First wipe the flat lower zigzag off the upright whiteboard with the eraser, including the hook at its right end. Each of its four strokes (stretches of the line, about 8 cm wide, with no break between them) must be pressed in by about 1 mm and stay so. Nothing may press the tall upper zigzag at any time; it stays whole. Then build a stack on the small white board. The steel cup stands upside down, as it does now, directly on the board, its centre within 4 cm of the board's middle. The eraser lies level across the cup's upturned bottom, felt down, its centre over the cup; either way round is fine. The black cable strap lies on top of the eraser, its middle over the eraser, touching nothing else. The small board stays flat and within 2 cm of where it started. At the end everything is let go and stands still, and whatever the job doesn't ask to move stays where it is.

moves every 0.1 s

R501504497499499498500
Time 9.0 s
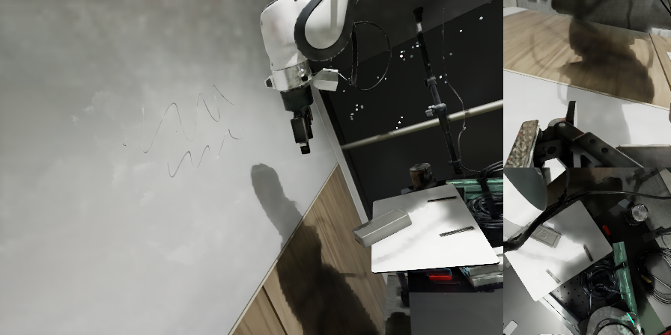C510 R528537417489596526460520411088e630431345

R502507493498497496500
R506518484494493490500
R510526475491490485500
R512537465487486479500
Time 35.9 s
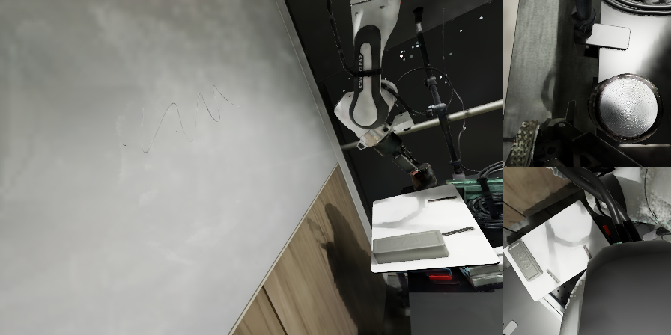C510 R606599439538590480453500412089e611444389

R501498499
R501498499
R500498499
R500498499
R500498499
R500498499
R500499499499500500460
R500499499499500500460
R500499499499500500460
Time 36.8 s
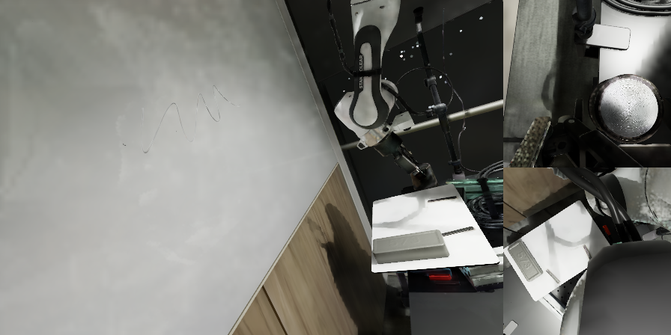C510 R607599439538590480453500412071e611444389

R500499499499500500460
R500499499499500500460
R500500498499500500460
R500494498499500500460
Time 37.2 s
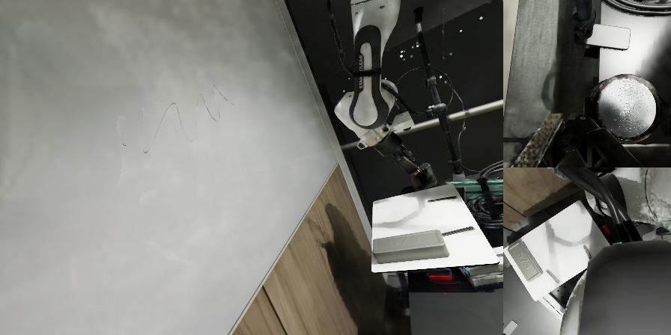C510 R607599439538590480453500412061e611444389

R500489498499500500460
R498474498
R497461498
R492448493
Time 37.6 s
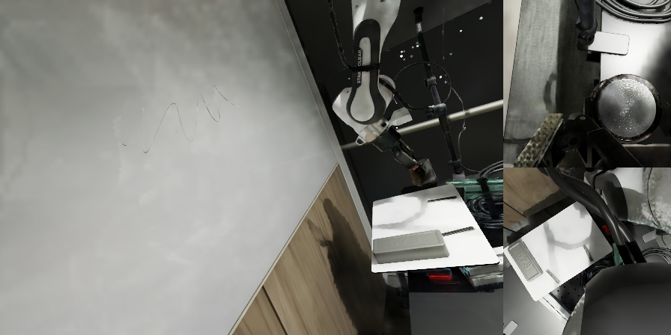C510 R607593440540589479453501412061e613442385

R488441488
R480446475
R474455463499498501490
R465471446
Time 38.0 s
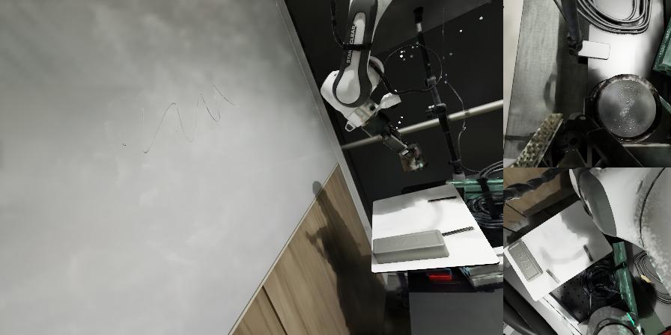C510 R601578435540589480454500411061e616436373

R459484435499498500490
R455493427499499499490
R454497424
R454498424500500498490
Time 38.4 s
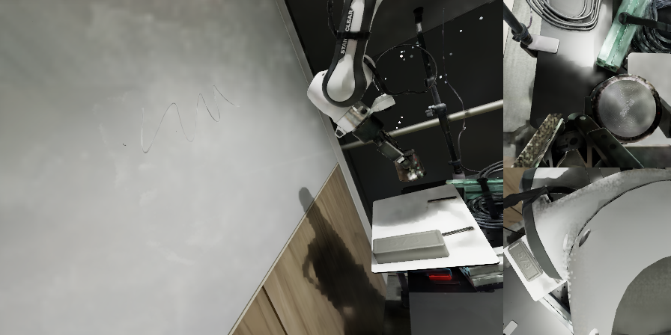C510 R586576415541589479457499410061e616433364

R454498425
R454498426500500498490
R454498427
R461503438
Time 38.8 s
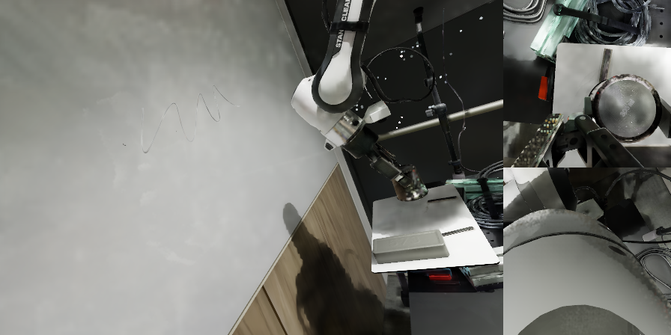C510 R573576395543588480459499409061e614433358

R467509448500501499490
R481517467
R489525482499503499490
R494526492499504500490
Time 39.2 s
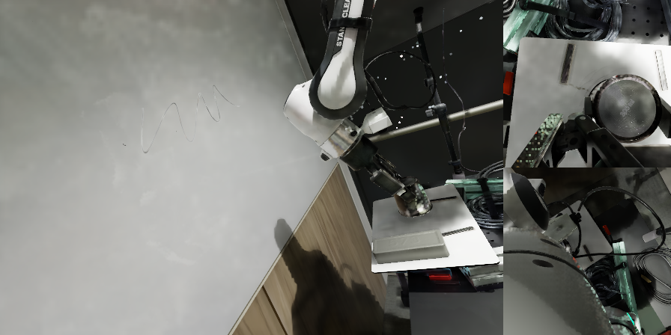C510 R566579383544588481460500408061e610434357

R495524497499504500490
R495518498500503500490
R495513500
R495509502
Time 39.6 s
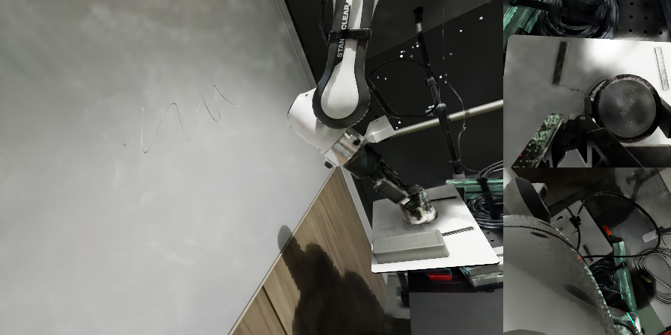C510 R566583381545587479459499409061e607435360

R495506503
R495505503
R495505503
R496505503
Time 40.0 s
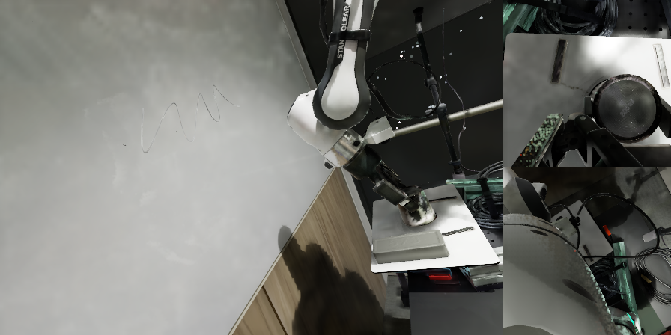C510 R565583382544587479458500409061e607435361

R497504503
R498502502
R499501502
R499501501500500500528
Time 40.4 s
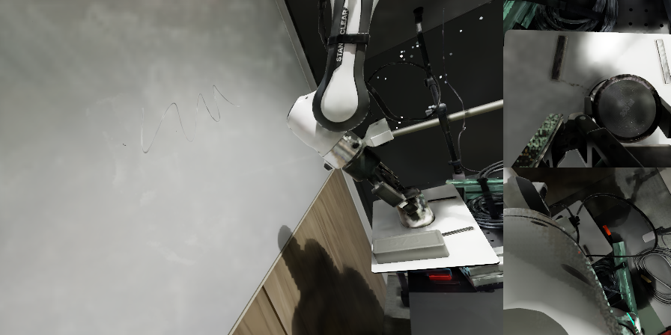C510 R564584382544587479458500409061e606435362

R500501500500500500528
R500501500500500500528
R500501500500500500521
R501501499500500500512
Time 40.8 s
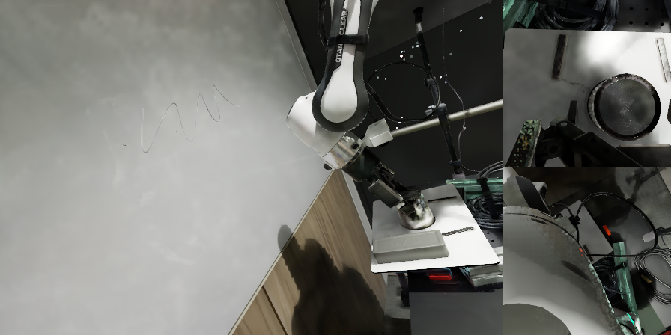C510 R564585382544587479457500410087e606436362

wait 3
R500496500
R500491500
R498477501
R497464502
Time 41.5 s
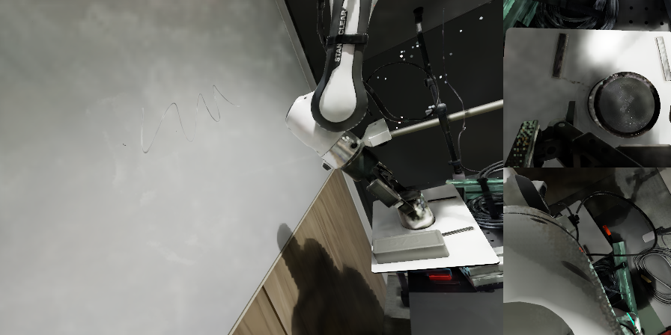C510 R563583383544588480457500410089e606435361

R491455496
R486451488500500502500
R473462471500501503500
R464474458500502504500
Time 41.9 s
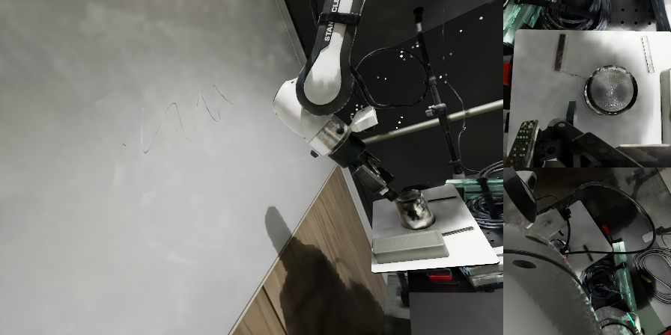C510 R557573382542589482457502410089e610433356

R459485449500503504500
R457493446500503503500
R465496456499503502500
R471499466498503502500
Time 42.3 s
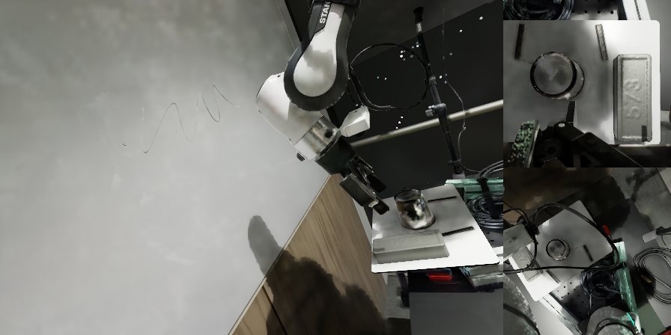C510 R546571369539591484456503410089e609433353

R482500479497503502500
R489501487497503501500
R494500491497502501500
R495499491498502501500
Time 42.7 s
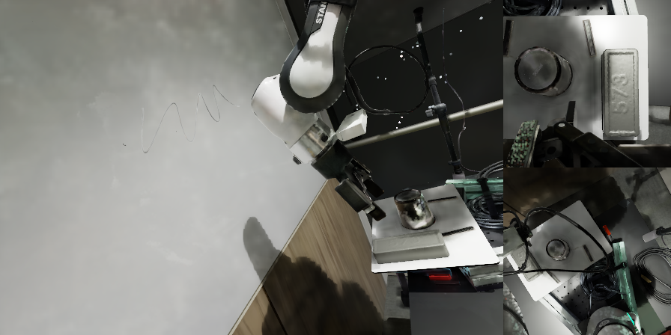C510 R544571367538591483455502411089e608434354

R496499491
R496498492
R497498493
R498499495
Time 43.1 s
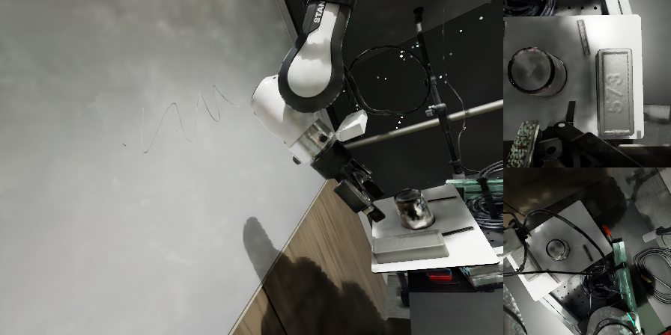C510 R543571365537591481453501412089e608434354

R499499497
hold
hold
hold
hold
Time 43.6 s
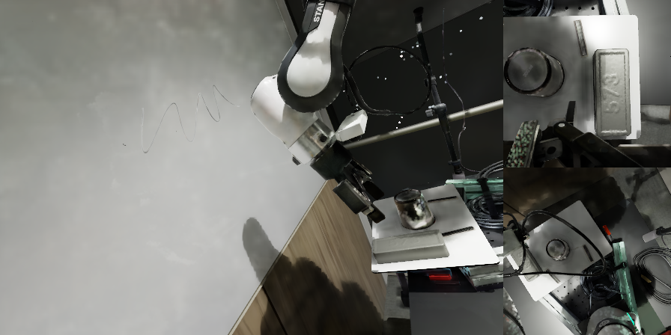C510 R542571364537591481453500412089e608434354

R502504500500500500486
R503508499500499500486
R507521496500499500488
R511533494
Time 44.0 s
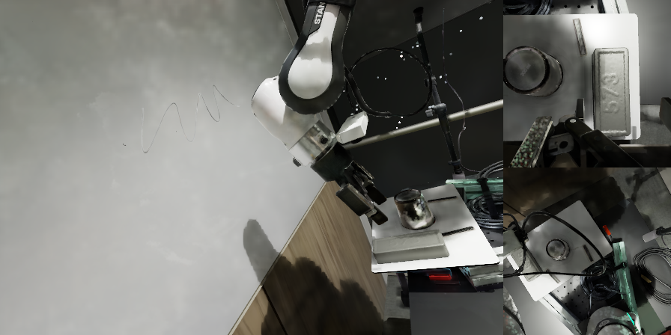C510 R542573364536591480453500412074e606434355

R514544493
R515550493500498499500
R512547497
R509543500
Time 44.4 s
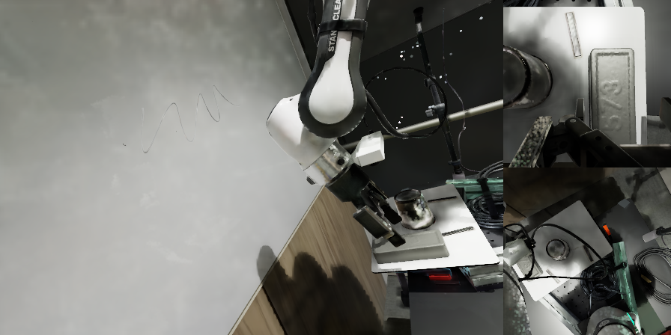C510 R545585361536591479454498411074e601437359

R506532502
R505523504
R504513505
R504507506
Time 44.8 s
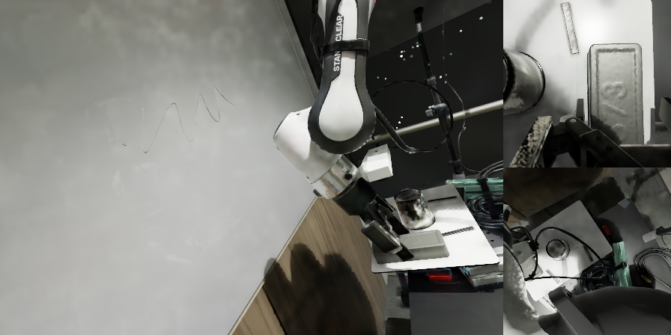C510 R546592360537590478454498411074e596439363

R503504506503499499500
R503503506503499499500
R503503506502498499500
R503503506
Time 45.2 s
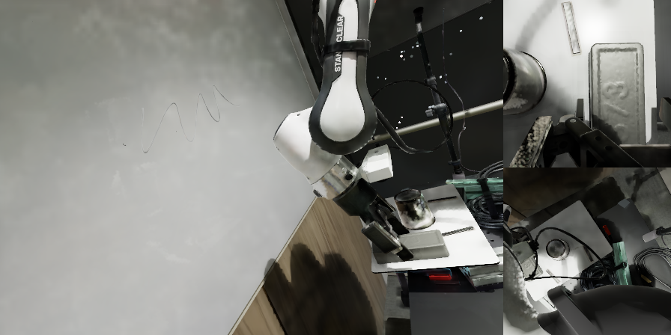C510 R546592361537591479454499411074e596439363

R502503505
R502502503
hold
hold
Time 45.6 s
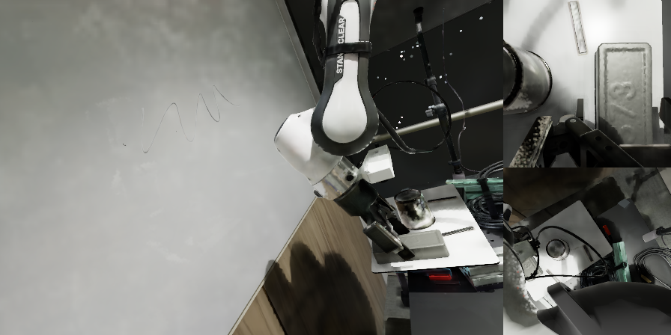C510 R547593362538590481455500411074e595440363

hold
hold
R499500500500500501460
R499501500500500501460
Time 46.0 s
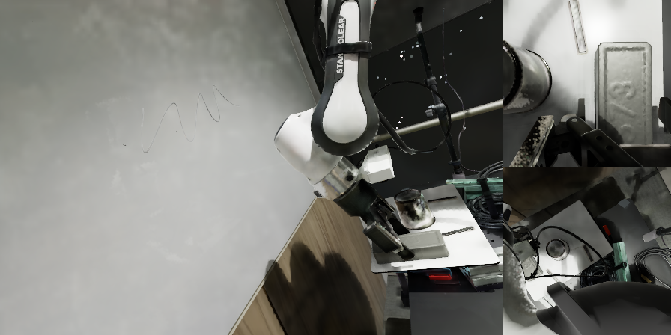C510 R546593362538591481455500411067e595440363

R500501500500500500460
R501501500500500500460
R501500500500500500460
R501500500500500500460
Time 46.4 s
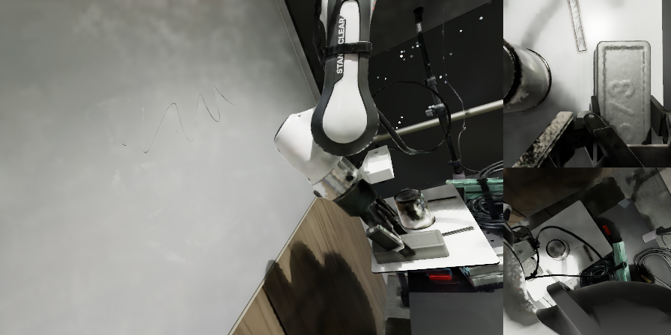C510 R546593362538591481455500411049e595440363

R501495500500500500460
R501490500500500500460
R501475500
R501459500
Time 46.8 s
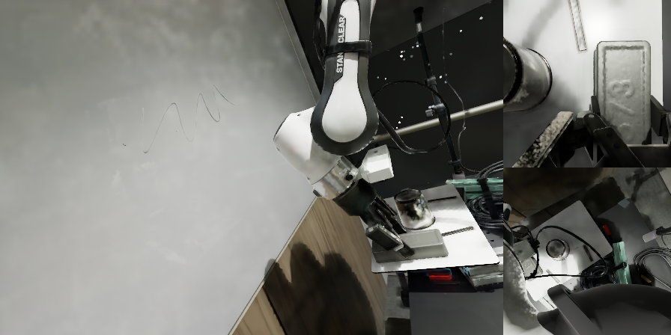C510 R546591362538591481455500411049e597439362

R502440500
R503427498
R510429504499504501490
R519436510499508501490
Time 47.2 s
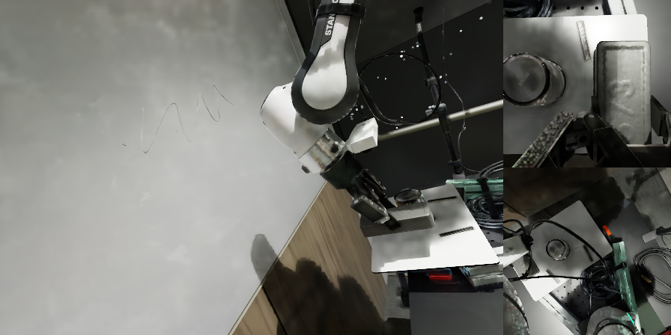C510 R546575364538591482452502412049e607434355

R534455525499515501490
R548472538498522501490
R554491542498525501490
R554502540497525501490
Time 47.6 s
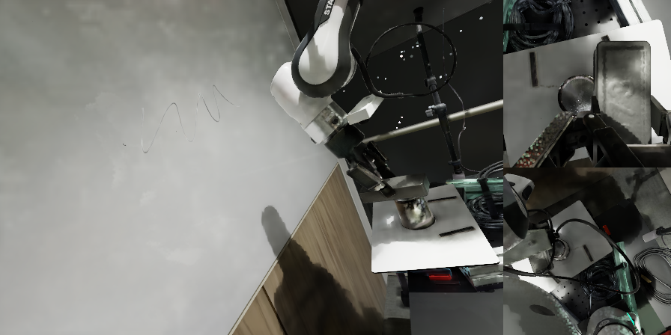C510 R557567377534591476434504425049e617432350

R538512523497517501490
R521519509498510502490
R508517498498503503490
R502514494498501502490
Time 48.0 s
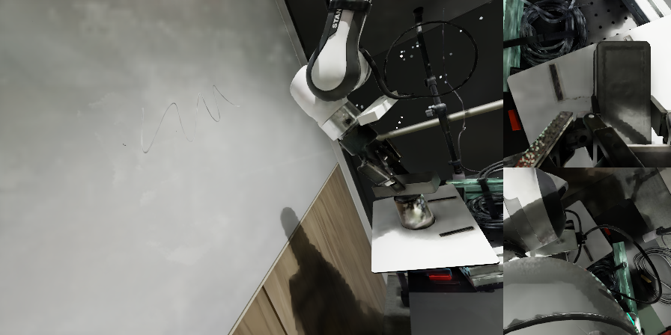C510 R565572383531591472426504433049e618431351

R500508494
R499504495
R499502495
R498500495
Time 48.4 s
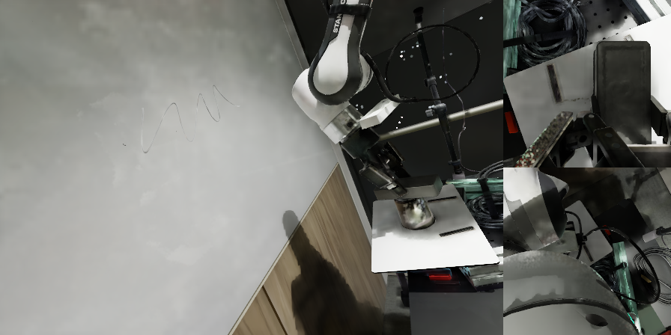C510 R565574382531591471426504433049e617432352

R499500496
R500500497
R501500498
hold
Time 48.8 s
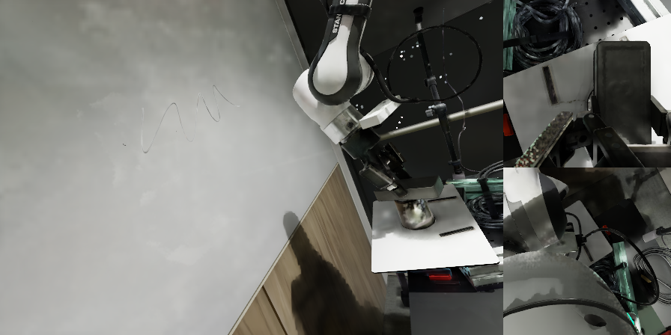C510 R564574381530591470425502433049e617432352

hold
hold
hold
hold
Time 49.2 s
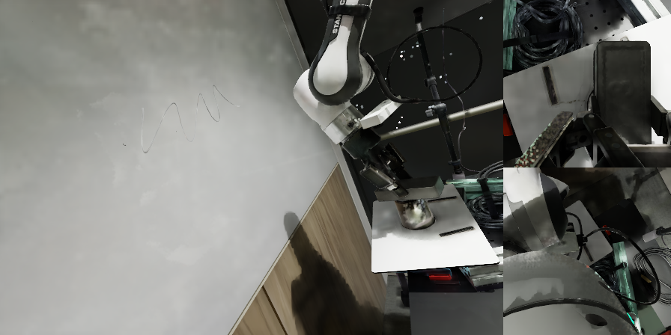C510 R564574381530591470426502433049e617432352

hold
hold
hold
hold
hold
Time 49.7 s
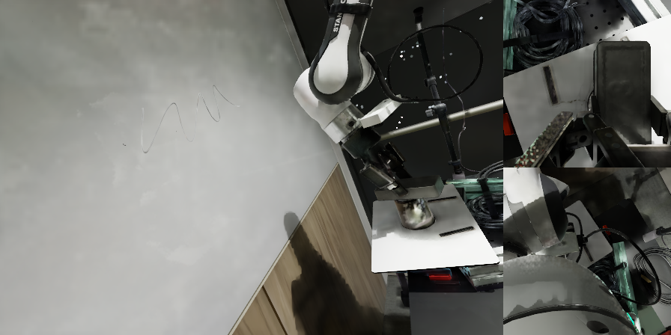C510 R564574381529591470426502433049e618432352

hold
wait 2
R499500500500500500524
R499501500500500500524
R499501500500500500524
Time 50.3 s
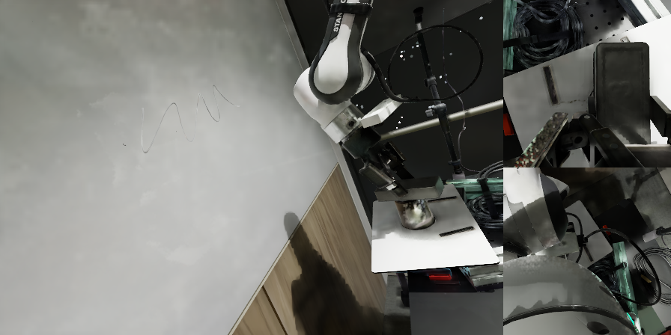C510 R565574381529591470426502433060e618432352

R499501500500500500517
R499501500500500500508
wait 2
R499493500
R500486500
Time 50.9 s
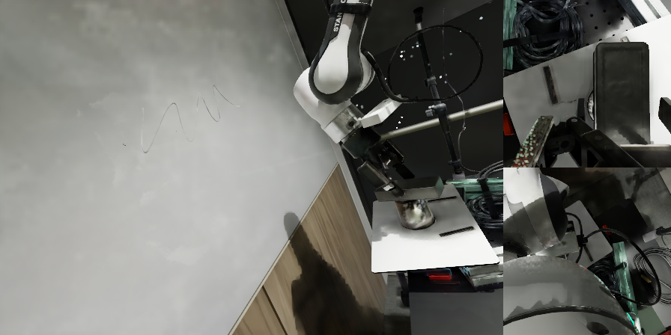C510 R564574381529591470426502433073e619431351

R505472501500504499500
R511459502500508498500
R526463506500520496460
R540471510501531495460
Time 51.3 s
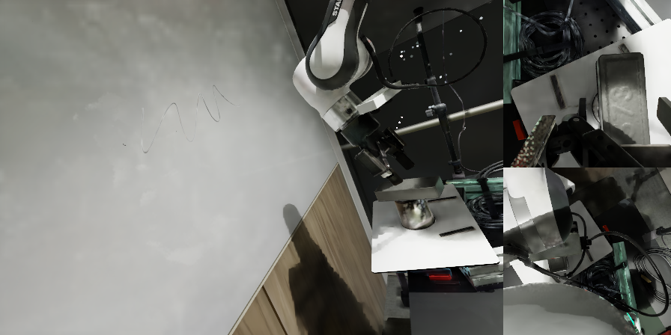C510 R567566382527591467419503441065e624431346

R553485513501541493462
R561496512500546492473
R563507509500549491482
R561514507500550491492
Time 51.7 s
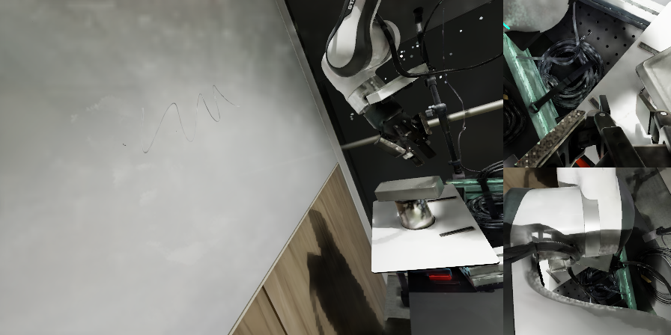C510 R584565387516589458402509481032e630431341

R557526507500551491500
R553536509501551491500
R549546509501550491500
R546553508500548490500
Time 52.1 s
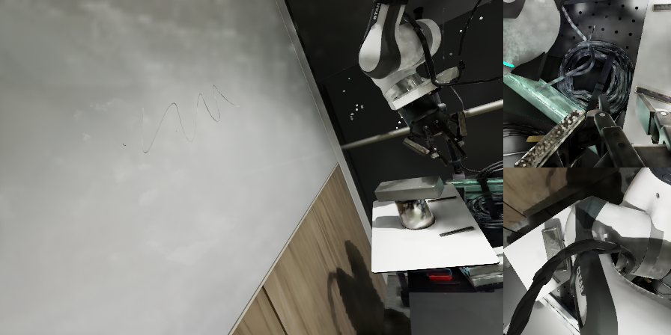C510 R601576390500589455406516531032e631431342

R536546506499539492500
R527538505498530493500
R516523504497519495500
R508512503498511496500
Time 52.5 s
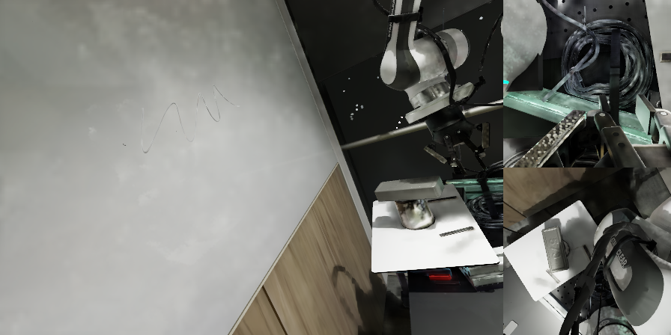C510 R609586391492589456419520555032e629431351

R503505502498506497500
R501502503499504498500
R500501503499504498500
R501501503499503498500
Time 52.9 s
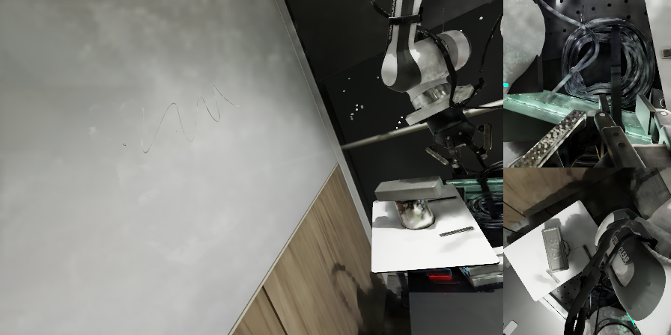C510 R609587391492589456421521558032e629431353

R501501503499502499500
R500501503
R500501502
hold
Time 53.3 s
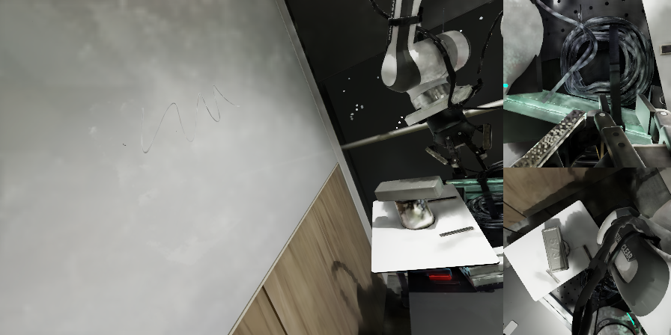C510 R609587392491589456422522559032e629431354

hold
hold
hold
hold
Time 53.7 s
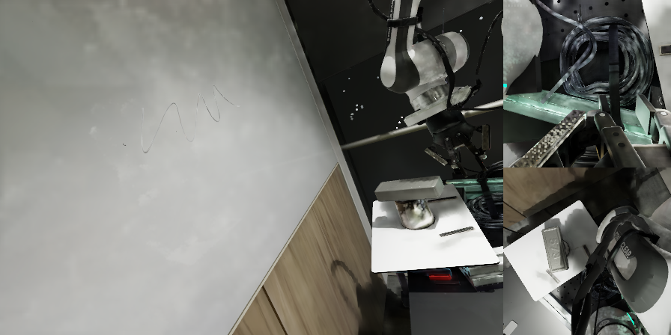C510 R609587392491589455422522559033e628431355

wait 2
R500509495
R499519490501500501500
R498528485
R498534481
R499529482
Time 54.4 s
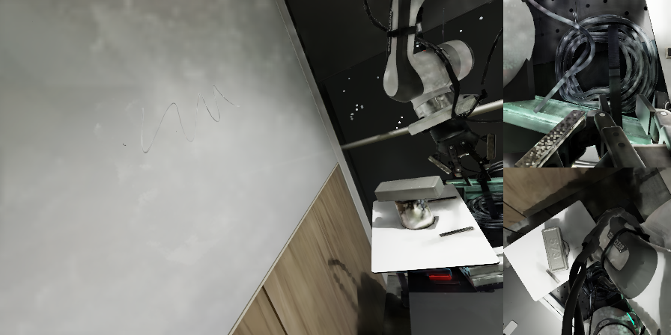C510 R608594389491589456423522560033e626432361

R500522486
R500513492
R499507495
R499503497501498502500
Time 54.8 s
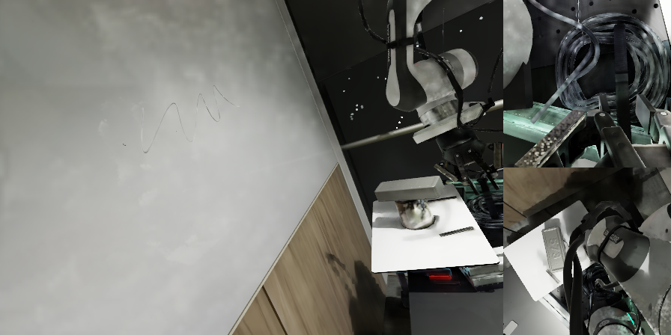C510 R609598387492589455423523560033e623433366

R498502498501498503500
R498502498501498503500
R498502498501498502500
R499501498
